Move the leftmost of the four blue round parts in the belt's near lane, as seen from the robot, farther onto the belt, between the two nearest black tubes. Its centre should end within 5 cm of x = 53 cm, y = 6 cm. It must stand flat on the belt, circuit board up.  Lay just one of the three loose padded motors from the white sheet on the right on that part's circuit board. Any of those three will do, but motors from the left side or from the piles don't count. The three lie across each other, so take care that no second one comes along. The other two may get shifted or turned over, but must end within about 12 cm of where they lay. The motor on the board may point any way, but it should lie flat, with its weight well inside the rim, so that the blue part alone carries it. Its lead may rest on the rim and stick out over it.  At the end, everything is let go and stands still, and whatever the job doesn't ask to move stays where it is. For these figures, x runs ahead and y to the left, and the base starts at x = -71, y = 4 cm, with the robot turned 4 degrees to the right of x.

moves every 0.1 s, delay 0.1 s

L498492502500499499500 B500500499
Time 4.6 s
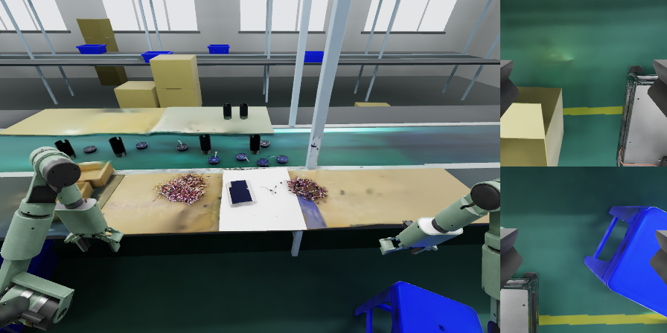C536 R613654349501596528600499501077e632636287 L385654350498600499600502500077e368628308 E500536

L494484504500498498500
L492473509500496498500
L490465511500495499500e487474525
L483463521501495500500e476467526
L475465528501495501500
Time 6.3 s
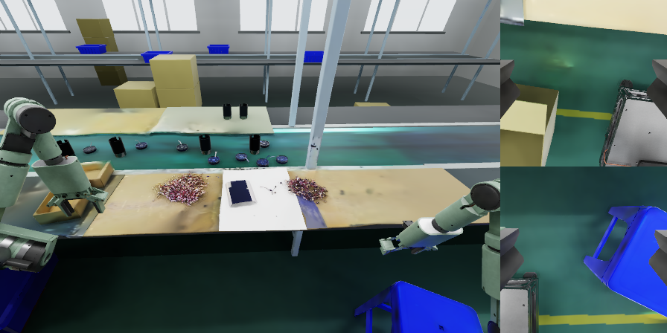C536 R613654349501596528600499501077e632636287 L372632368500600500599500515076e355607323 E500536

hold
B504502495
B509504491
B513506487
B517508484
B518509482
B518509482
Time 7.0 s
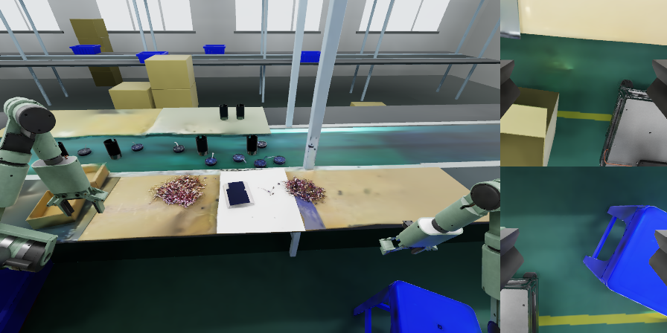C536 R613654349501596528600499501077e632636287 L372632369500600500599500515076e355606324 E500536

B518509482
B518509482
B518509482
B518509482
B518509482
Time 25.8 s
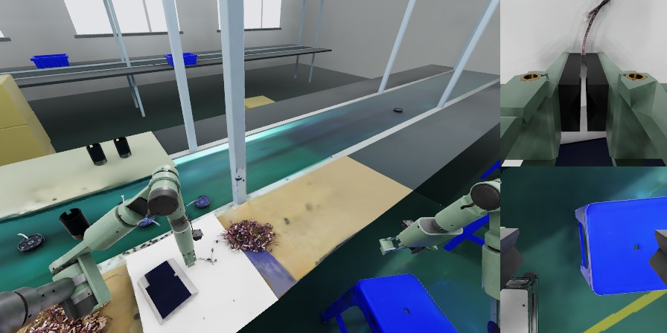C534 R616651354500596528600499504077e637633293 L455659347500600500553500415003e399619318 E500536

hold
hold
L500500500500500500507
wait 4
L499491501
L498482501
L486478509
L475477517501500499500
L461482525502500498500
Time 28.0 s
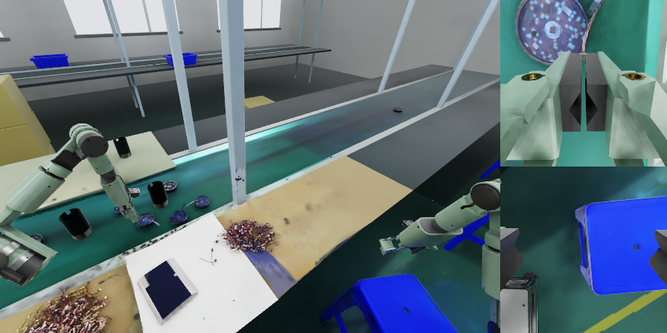C534 R616651354500596528600499504077e637633293 L396649382507600505553500415002e358602320 E500536

L452498530
L452498530501499498500
L453497529
L457497526501499498500
L462497525
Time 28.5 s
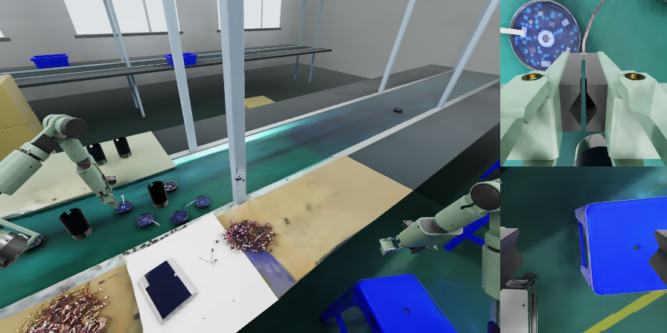C534 R616651354500596528600499504077e637633293 L372648396509599506553500415002e350594321 E500536

L473498518
L483498512501499499500
L492499505
L497499502
hold
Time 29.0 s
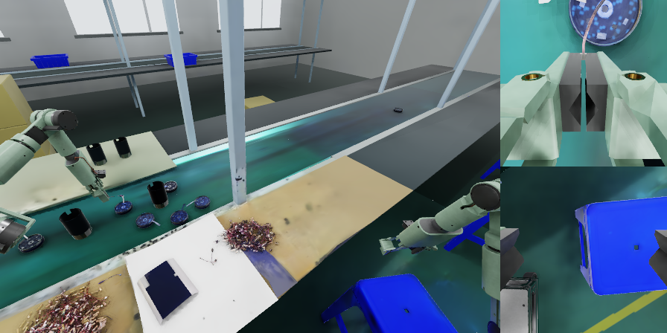C534 R616651354500596528600499504077e637633293 L360648403511599507553500416002e349587325 E500536

hold
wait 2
L500510500496500507500
L499519500492500514500
L501519500492501513500
L501516500494500511500
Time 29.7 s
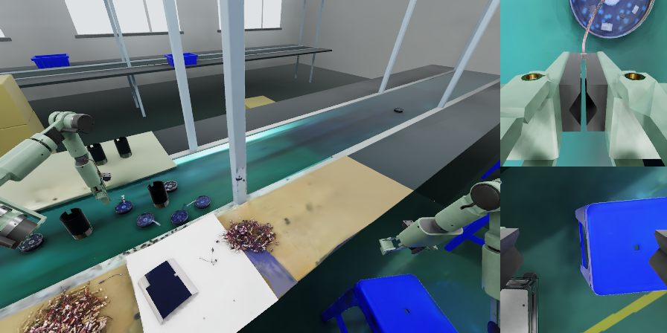C534 R616651354500596528600499504077e637633293 L359652404500600500553500415002e354586328 E500536

L500512500497500506500
L501509501
L499505500
hold
hold
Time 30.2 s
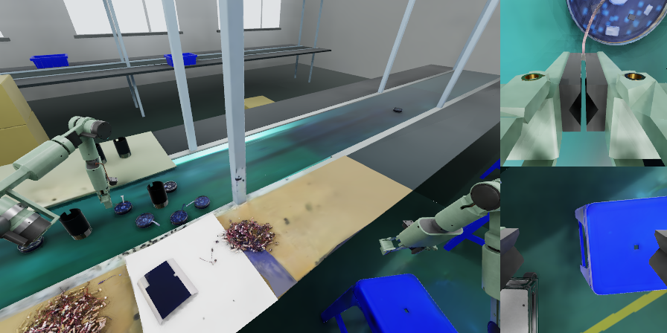C534 R616651354500596528600499504077e637633293 L359657404492600496553501415002e360586332 E500536

hold
hold
L500500500500500500514
L500500500500500500512
L500492500500500500509
L500485500
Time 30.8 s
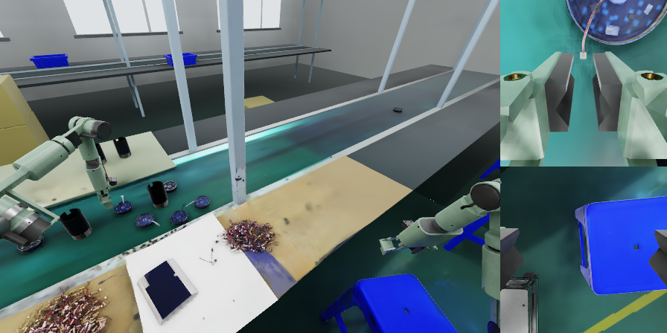C534 R616651354500596528600499504077e637633293 L359657403492600496553500415013e359586331 E500536

L501478501503500495500
L501475501506500491500
L501471502510499483513
L501470501513500477513
L498476500511500482513
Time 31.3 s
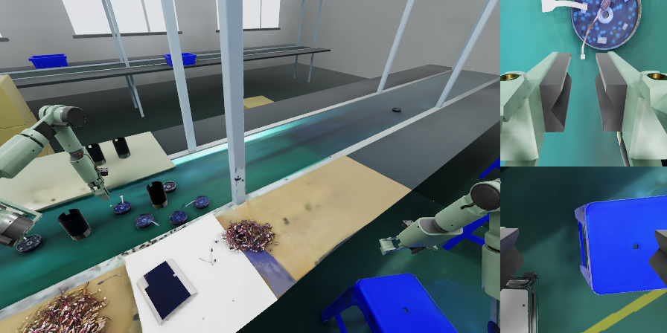C534 R616651354500596528600499504077e637633293 L360644404511599507553500415020e350585327 E500536

L499484499507499488506
L500493499503500494500
hold
hold
hold
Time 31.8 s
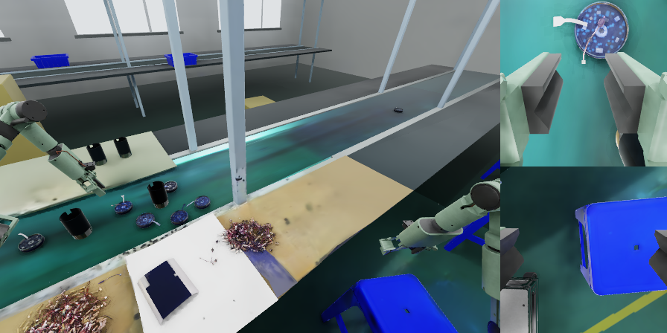C534 R616651354500596528600499504077e637633293 L360638404526595516553500415028e342586320 E500536

hold
hold
hold
hold
hold
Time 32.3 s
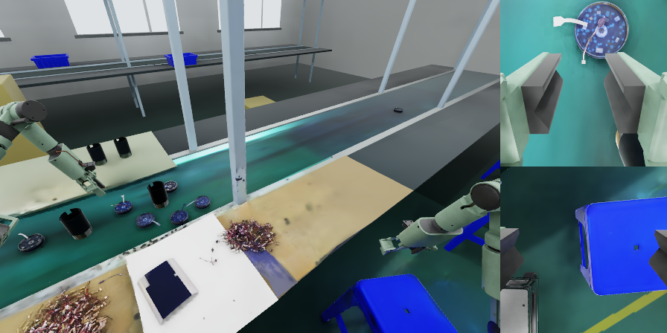C534 R616651354500596528600499504077e637633293 L360638404526595516553500415028e342586320 E500536

hold
hold
hold
hold
hold
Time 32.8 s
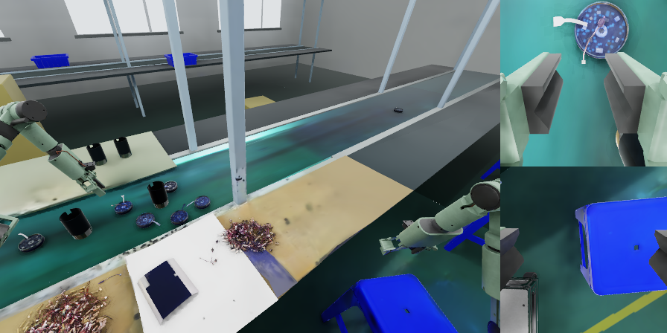C534 R616651354500596528600499504077e637633293 L360638404526595516553500415028e342586320 E500536

done
